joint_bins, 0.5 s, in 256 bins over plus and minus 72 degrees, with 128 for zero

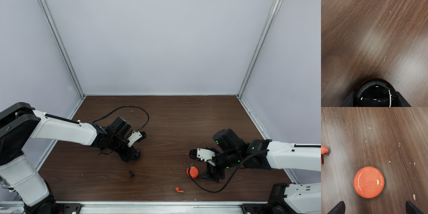R joints 49 66 27 -16 -13 -26, 155 -170 52, 20 56 -81, 97 -22 9, 75. L joints -44 97 46 -11 9 8, 244 127 16, 23 -44 -87, -82 -57 7, 50. Camera -173 -3 655, 77 1 -64, 0 -100 -1

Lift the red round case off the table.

128 128 128 128 128 128 204 128 128 128 128 128 128 104
